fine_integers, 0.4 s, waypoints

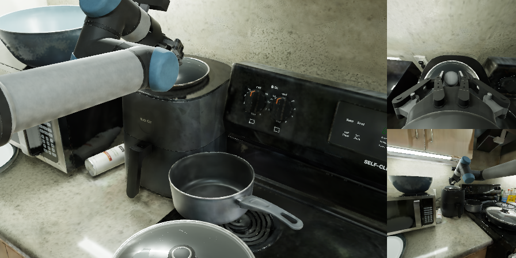R 892 117 357, 80 -2 -60, -2 -100 1, 38. Camera 48 -459 700, 75 45 -48, 52 -86 0
89215,11740,35692,27992,-298,13903,3807

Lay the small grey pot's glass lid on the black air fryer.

89142,11696,35201,28000,-301,13899,5819
